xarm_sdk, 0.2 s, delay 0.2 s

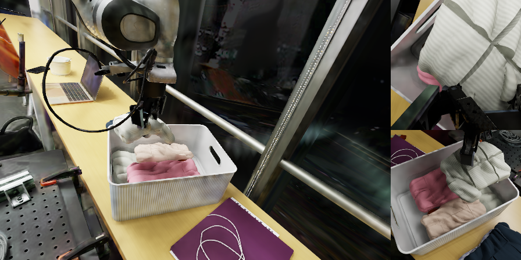R 528 39 236, 0 0 -100, 84 54 0, 50. Camera 292 -411 548, 60 63 -49, 78 -58 21
arm.set_servo_cartesian([528.2, 39.0, 236.1, -179.8, 0.1, 122.4])
arm.set_gripper_position(479)

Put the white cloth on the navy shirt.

arm.set_servo_cartesian([541.1, 76.9, 277.9, -179.8, 0.1, 123.6])
arm.set_gripper_position(99)
